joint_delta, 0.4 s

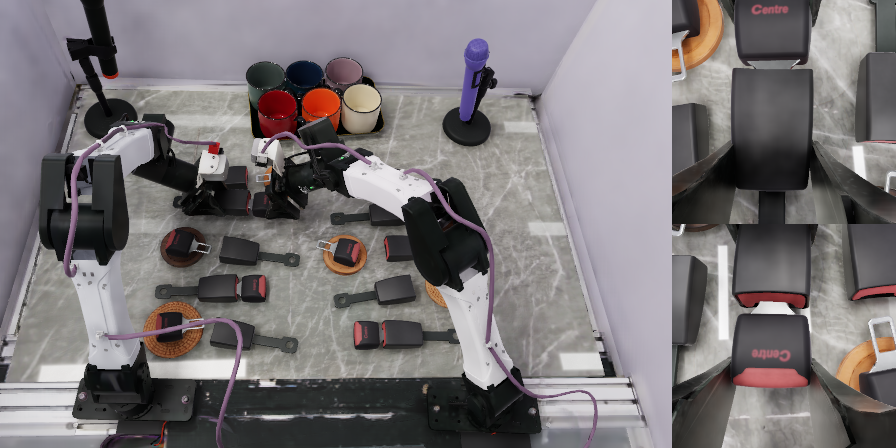R joints 36 133 100 -17 -44 -35, 390 102 60, -2 83 -56, 100 -1 -5, 51. L joints 1 122 84 -56 57 94, 391 198 57, -1 -84 -54, -100 2 -2, 49. Camera -165 12 963, 49 -4 -87, 2 -100 6

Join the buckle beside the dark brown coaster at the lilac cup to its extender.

R511518472560507496458 L505520463539503513456
